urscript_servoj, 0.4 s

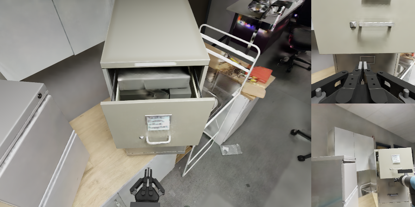R joints -223 -131 146 -188 -94 0, 343 -156 456, 68 -72 -13, -73 -69 1, 1. Camera 150 -1 1177, 45 -45 -77, -71 -71 0
servoj([-3.8844, -2.2780, 2.5552, -3.2858, -1.6403, 0.0047])
rq_move(252)

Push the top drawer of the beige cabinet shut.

servoj([-3.9491, -2.1789, 2.5899, -3.5584, -1.5872, 0.0009])
rq_move(254)
